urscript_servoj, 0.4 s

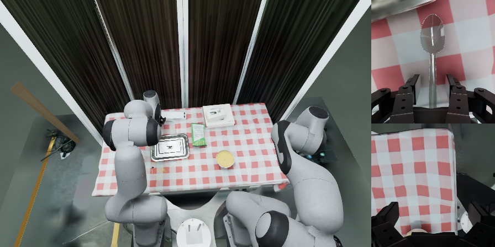R joints -13 -38 -20 -152 -14 113 22, 280 -449 288, -3 0 -100, -100 0 3, 85. L joints -1 33 0 -114 -1 147 145, 605 245 22, 0 -1 -100, 17 99 -1, 32. Camera -146 34 1246, 52 1 -85, 0 -100 -1
servoj([-0.2309, -0.6718, -0.3428, -2.6476, -0.2408, 1.9705, 0.3847]) # right
rq_move(0) # right
servoj([-0.0098, 0.5699, 0.0045, -1.9969, -0.0132, 2.5641, 2.5257]) # left
rq_move(158) # left

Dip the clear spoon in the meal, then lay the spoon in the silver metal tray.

servoj([-0.0079, 0.5635, 0.0024, -2.0053, -0.0107, 2.5660, 2.5322]) # left
rq_move(254) # left
